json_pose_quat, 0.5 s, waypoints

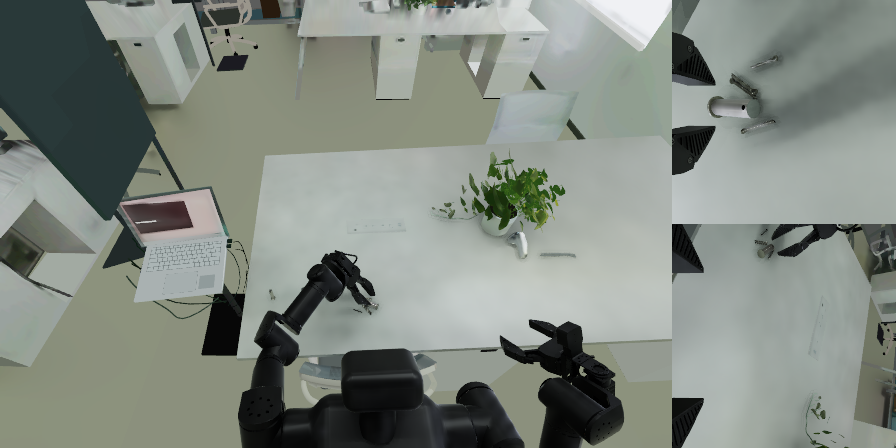R 272 -449 272, 75 31 -59, 39 -92 0, 108. L 499 -57 56, -29 -56 -78, 89 -46 0, 39. Camera -95 66 1234, 64 0 -77, -4 -100 -3
{"right": {"position": [0.272, -0.449, 0.272], "rotation": [0.089, -0.873, -0.179, -0.446], "gripper": 0.108}, "left": {"position": [0.499, -0.057, 0.056], "rotation": [0.173, 0.805, 0.492, -0.284], "gripper": 0.039}}

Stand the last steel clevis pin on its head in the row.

{"left": {"position": [0.500, -0.060, 0.051], "rotation": [0.172, 0.809, 0.485, -0.285], "gripper": 0.033}}
